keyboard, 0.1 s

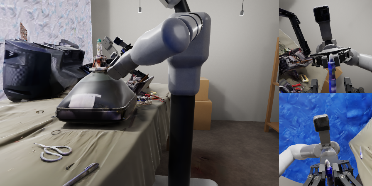R -87 -12 1043, -30 -7 -95, -63 77 14, 11. L -70 14 1019, 3 -18 98, 70 -70 -15, 43. Camera 359, 0 21 98, 100 0 0

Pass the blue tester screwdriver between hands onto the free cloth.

R> x11 L> s1
